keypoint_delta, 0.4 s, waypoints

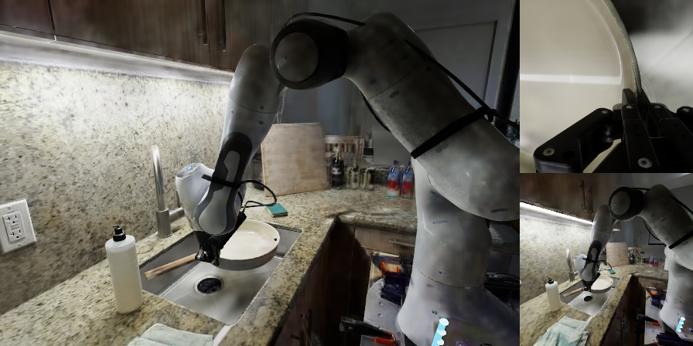R -147 484 756, 12 96 27, -47 29 -83, 7. Camera 476, 0 25 97, 100 2 0

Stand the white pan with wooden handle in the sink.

R501597501503501491509497502
